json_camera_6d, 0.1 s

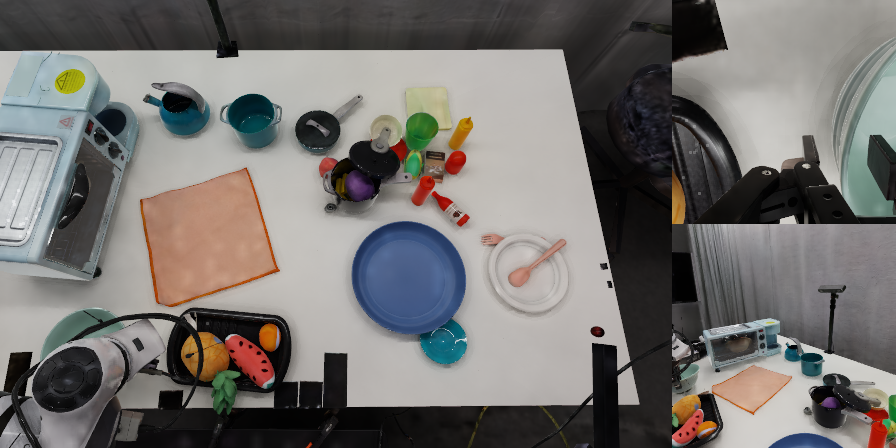R -412 263 764, -31 25 92, -94 -26 -24, 37. Camera 882, 0 -32 -95
{"arm": {"position": [-0.412, 0.263, 0.764], "rotation": [-0.174, 0.934, -0.311, -0.935, -0.256, -0.244], "gripper": 0.037}}

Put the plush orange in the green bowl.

{"arm": {"position": [-0.410, 0.264, 0.762], "rotation": [-0.174, 0.934, -0.312, -0.936, -0.256, -0.242], "gripper": 0.036}}
